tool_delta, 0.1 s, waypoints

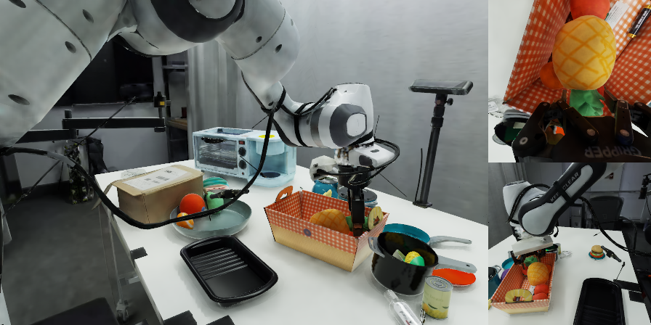R 270 354 689, 9 100 -3, 26 0 97, 69. Camera 421, -1 25 97, 100 2 0

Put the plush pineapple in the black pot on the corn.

R502499496500501501501
